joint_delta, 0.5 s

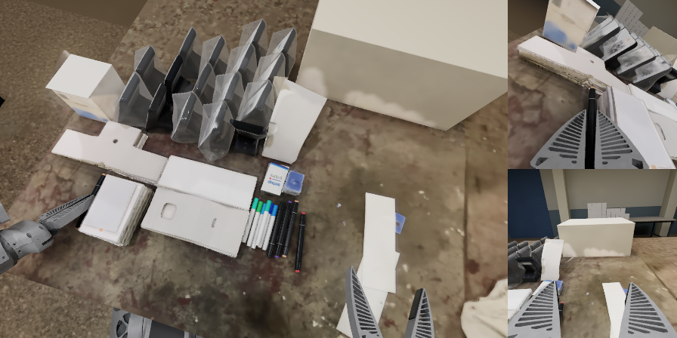R joints -145 -6 38 -160 47 -20 -15, 329 -458 224, 87 -32 -37, -36 -93 -4, 119. L joints 76 40 0 -102 -62 46 -12, 570 187 35, 64 -55 -54, -28 -82 49, 14. Camera 386 -205 710, 34 -7 -94, -8 -100 5

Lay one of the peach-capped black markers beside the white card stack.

L496498509518509488487512
